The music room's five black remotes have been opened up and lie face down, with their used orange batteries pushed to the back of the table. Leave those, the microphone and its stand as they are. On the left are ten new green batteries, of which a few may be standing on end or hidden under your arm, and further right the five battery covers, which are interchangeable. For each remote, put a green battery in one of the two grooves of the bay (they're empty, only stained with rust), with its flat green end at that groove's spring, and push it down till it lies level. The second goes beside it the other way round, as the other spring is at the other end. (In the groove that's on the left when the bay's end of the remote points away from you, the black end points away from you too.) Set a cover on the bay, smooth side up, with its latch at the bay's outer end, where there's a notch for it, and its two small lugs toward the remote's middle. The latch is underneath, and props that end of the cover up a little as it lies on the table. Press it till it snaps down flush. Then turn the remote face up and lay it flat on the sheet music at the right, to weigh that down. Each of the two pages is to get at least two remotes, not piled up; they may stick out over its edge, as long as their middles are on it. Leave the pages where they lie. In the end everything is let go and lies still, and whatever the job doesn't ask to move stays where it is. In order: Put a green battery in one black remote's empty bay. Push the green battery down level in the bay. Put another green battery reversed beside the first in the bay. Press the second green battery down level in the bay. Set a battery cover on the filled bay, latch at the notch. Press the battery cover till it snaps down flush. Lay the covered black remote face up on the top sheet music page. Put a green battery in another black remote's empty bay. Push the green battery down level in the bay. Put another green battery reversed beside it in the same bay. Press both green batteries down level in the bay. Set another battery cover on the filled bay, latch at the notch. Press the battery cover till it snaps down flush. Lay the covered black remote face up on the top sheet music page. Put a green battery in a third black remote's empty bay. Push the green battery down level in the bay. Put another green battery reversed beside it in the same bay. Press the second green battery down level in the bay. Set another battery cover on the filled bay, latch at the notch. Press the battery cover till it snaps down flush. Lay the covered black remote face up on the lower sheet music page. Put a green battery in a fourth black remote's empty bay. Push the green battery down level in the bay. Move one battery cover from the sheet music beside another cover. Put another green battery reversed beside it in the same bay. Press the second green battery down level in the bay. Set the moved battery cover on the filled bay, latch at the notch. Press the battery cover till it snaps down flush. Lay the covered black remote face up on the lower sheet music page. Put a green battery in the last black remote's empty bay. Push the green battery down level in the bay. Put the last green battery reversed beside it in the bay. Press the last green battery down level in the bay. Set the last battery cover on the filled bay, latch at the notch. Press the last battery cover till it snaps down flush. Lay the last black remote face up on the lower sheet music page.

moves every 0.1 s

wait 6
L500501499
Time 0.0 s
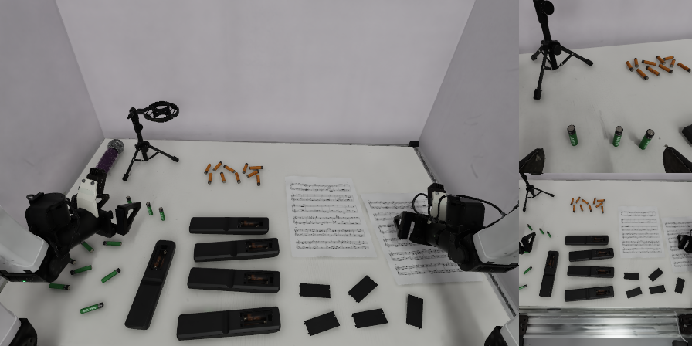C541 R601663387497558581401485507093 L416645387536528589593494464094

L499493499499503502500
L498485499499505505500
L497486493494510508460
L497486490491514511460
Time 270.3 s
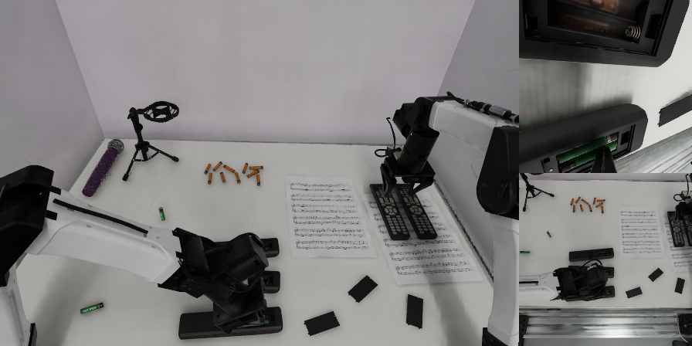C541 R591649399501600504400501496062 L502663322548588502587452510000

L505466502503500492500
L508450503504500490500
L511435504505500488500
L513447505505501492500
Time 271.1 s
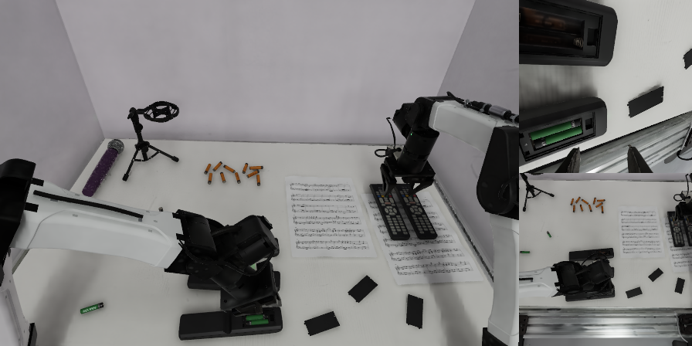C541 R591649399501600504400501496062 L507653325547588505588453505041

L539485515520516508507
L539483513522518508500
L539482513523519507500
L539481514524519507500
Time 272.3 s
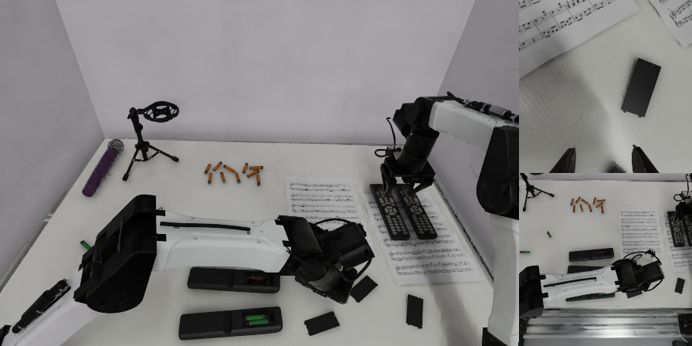C541 R591649399501600504400501496062 L541656339539586533580486442046

L553475513528522492500
L543473509522517491500
L540476508519515490500
L537476506517513489500
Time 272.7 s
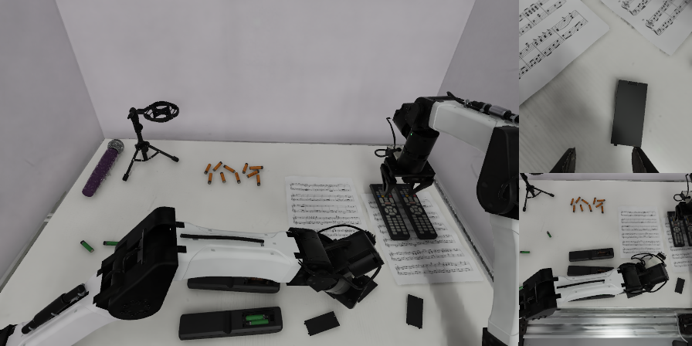C541 R591649399501600504400501496062 L549660342545580539570496428046

L538477506516511488500
L536479506514510489500
L530475504512507489500
L528471503510506489500
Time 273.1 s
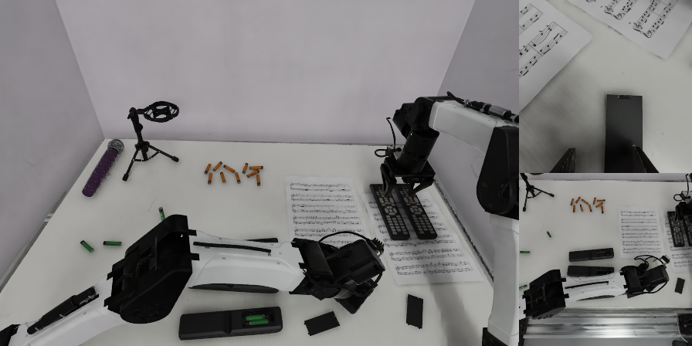C541 R591649399501600504400501496062 L553665343549577541563501423046

L525468503509504488500
L524471503508503489500
L522475502507503490500
L520479502506503491500
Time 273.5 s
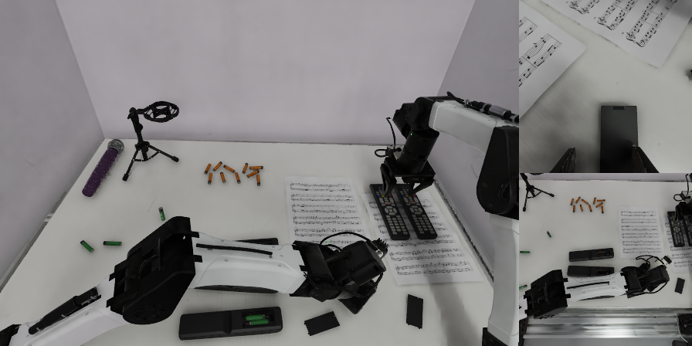C541 R591649399501600504400501496062 L556665344552574542562501421046

L520476502506502491500
L517474501505501491500
L515476501503500492500
L513476500503500493500
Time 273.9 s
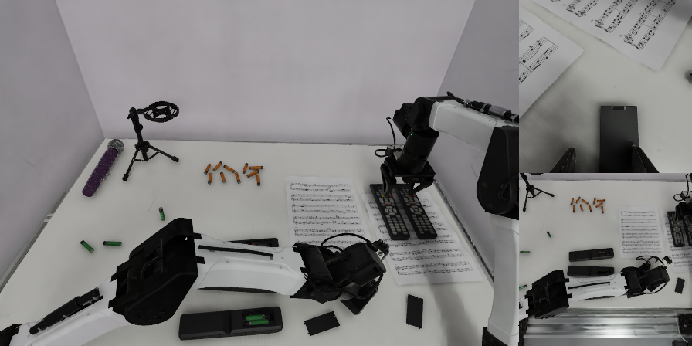C541 R591649399501600504400501496062 L557666344553573542561501421046

L513476500503500493500
L513475500503500493500
L513475500503500493500
L513476500503500493500
L513475500503500493500
L512476500503500493500
L511479500503500494500
L508484499502500496500
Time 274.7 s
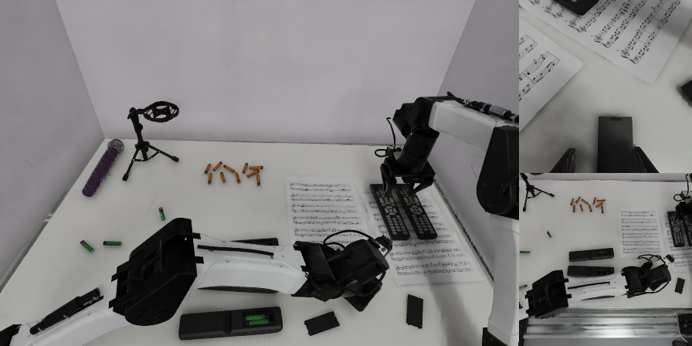C541 R591649399501600504400501496062 L559662345556570544562500421046

L505488498501501497500
L503492498
L500497499
L498498500
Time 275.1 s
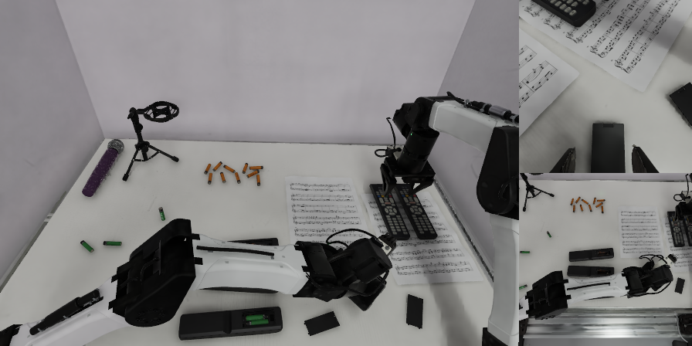C541 R591649399501600504400501496062 L560660344558569544561499421046

L498499500
L498499500
L498499500
L498499500
L498499500
L498499500
L499497500
L500495500
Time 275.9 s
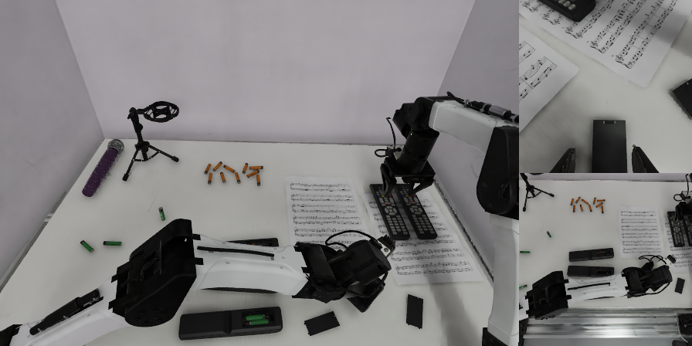C541 R591649399501600504400501496062 L560661344557569544561500421046

L501494500
L500494501
L500496501
hold
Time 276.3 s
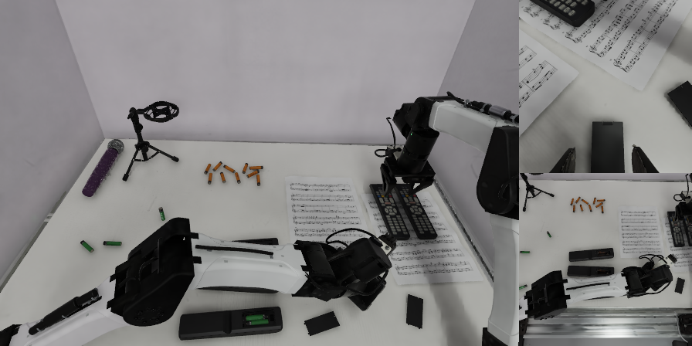C541 R591649399501600504400501496062 L560660344558569544561499421046

hold
L499503501
L502503500
L505503499500501500500
L505506499
L506509500
L506513500
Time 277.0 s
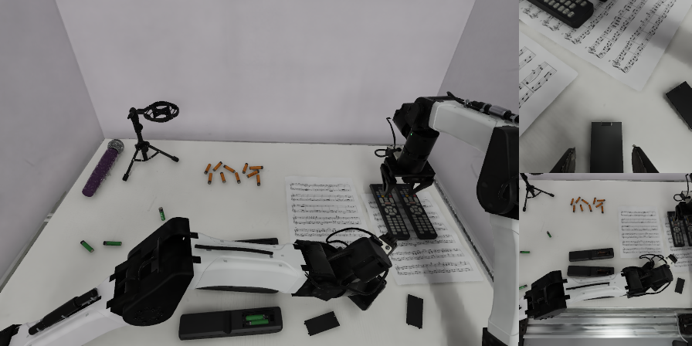C541 R591649399501600504400501496062 L560659344558569543560499420046

L506516500
L506519500500501501500
L505521500
L504524500
L504527501
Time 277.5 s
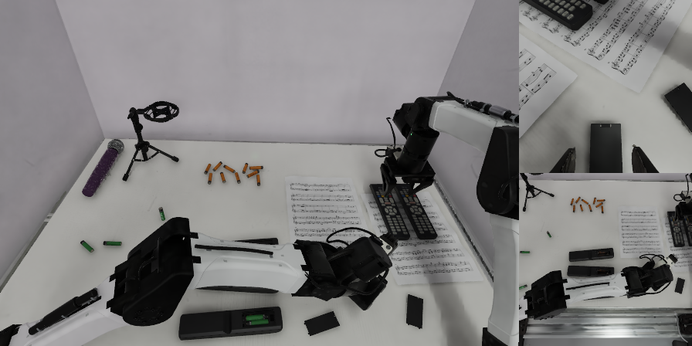C541 R591649399501600504400501496062 L561659344559568543560499420046

L504530501
L503530501
L502530500500500503500
L502527500500500503500
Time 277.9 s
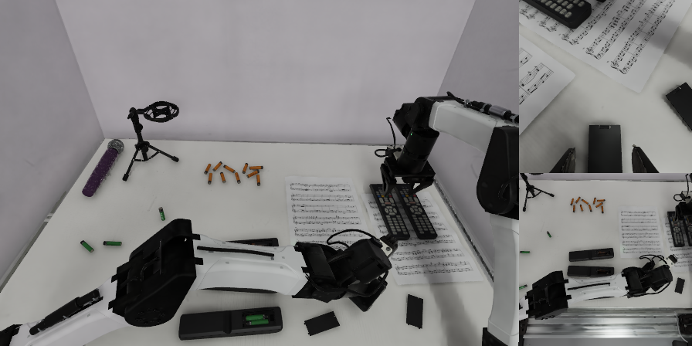C541 R591649399501600504400501496062 L561660344559568543560499420046

L502525500
L502524500
L502524500
L502521500
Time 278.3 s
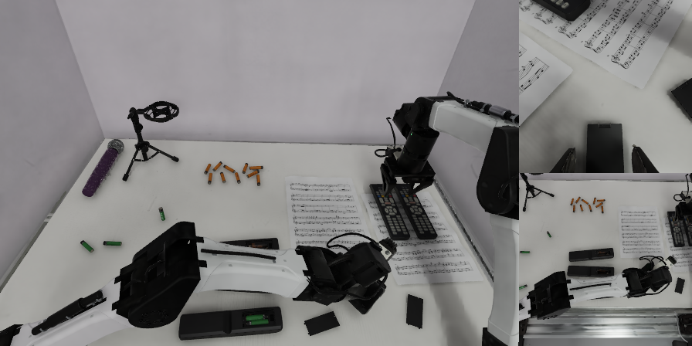C541 R591649399501600504400501496062 L561665344558569543560500420046

L501513500
L502502500
hold
hold
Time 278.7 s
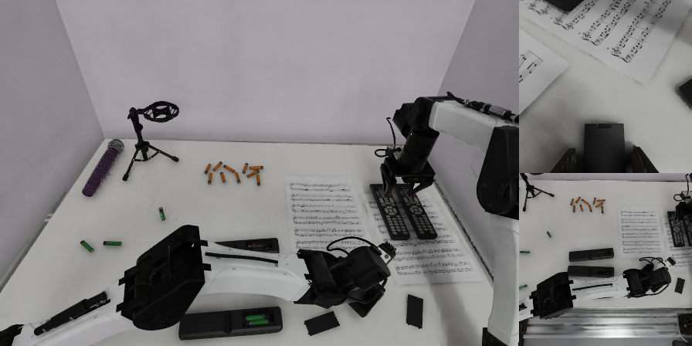C541 R591649399501600504400501496062 L561667344558569543560500420046

L500500500500500500480
L500500500500500500480
L500500500500500500487
L500500500500500500495
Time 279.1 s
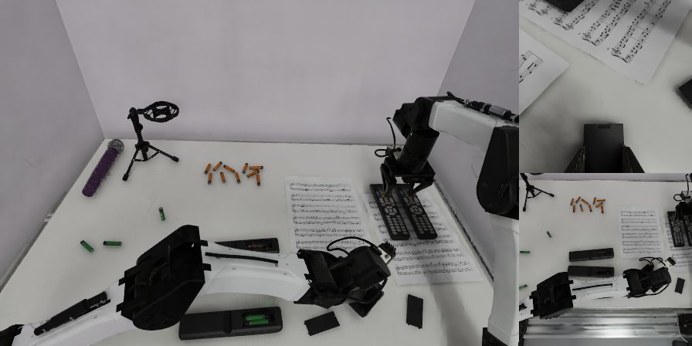C541 R591649399501600504400501496062 L561667344558569543560500420030

L500500500500500500495
L500500500500500500495
L501484500500500498505
L503469500500500497500
L500451499501501496500
L498434498501502496500
L480430492502506496500
L465426487502510495500
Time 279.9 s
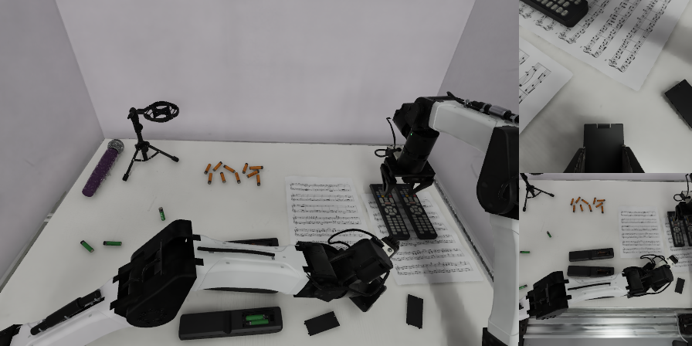C541 R591649399501600504400501496062 L559659343559570542557501418030

L467439488502509495500
L470451489503510493500
L473470489503511492500
L458492485502513497500
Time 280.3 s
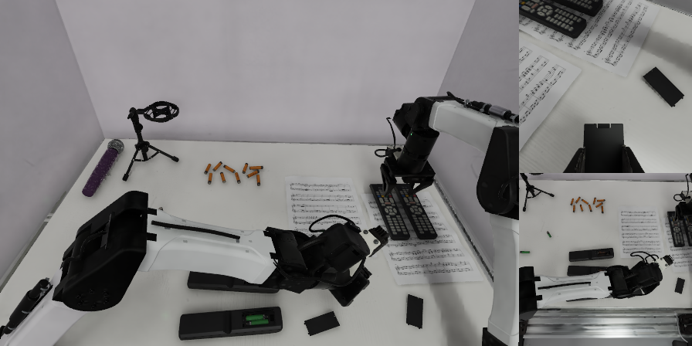C541 R591649399501600504400501496062 L548649337564568537549501413030

L467491490501510497500
L471478493502510494500
L472472494503510491500
L460477489503511493500
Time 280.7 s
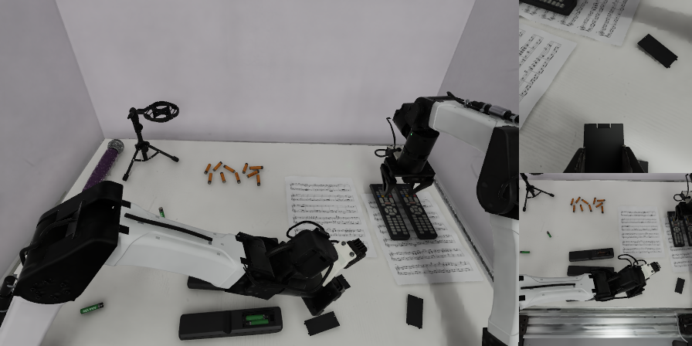C541 R591649399501600504400501496062 L537650334567568531540502408030

L468479492502509494500
L469480491502510494500
L467482490502511494500
L455489487502512496500
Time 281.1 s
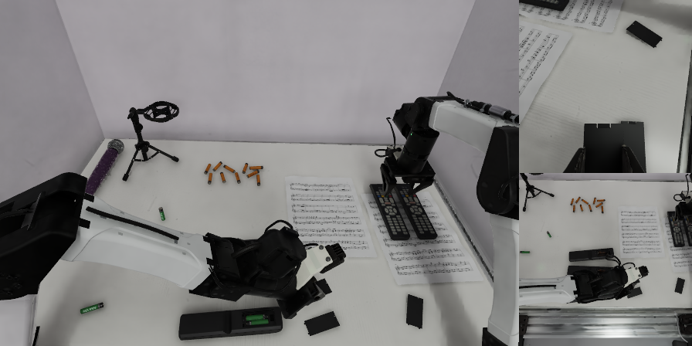C541 R591649399501600504400501496062 L527649330570567525531503405030

L464488490502510496500
L466486490502510494500
L466487489501510494500
L459494487501510496500
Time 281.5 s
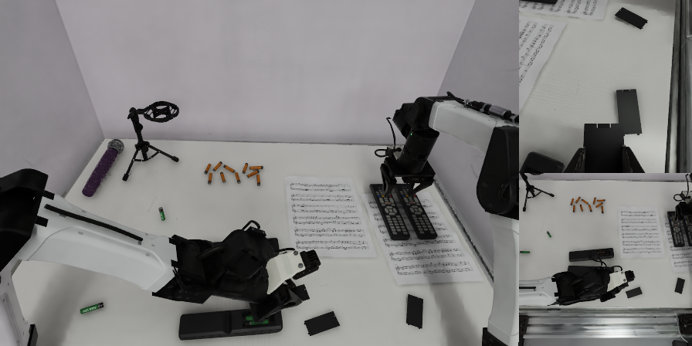C541 R591649399501600504400501496062 L516648327573566519523503403030

L465492489501509496500
L474496491500507497500
L480503493499506498500
L481509494499504500500
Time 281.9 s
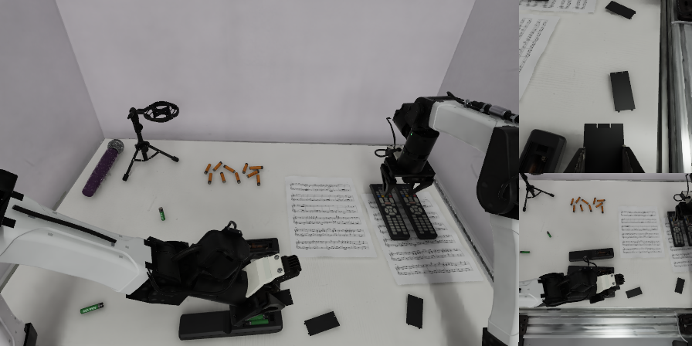C541 R591649399501600504400501496062 L509648325575565515517503402030

L482510495498503500500
L484506495
L486503496499502498500
L487502497499502499500
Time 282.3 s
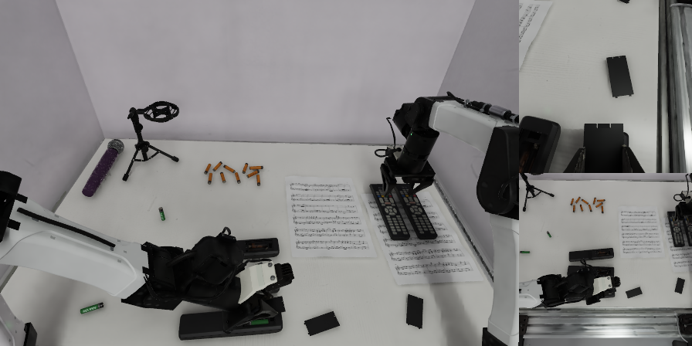C541 R591649399501600504400501496062 L506652324573567513515503401030

L487501497
L489499498
L488501498498500499500
L488500498
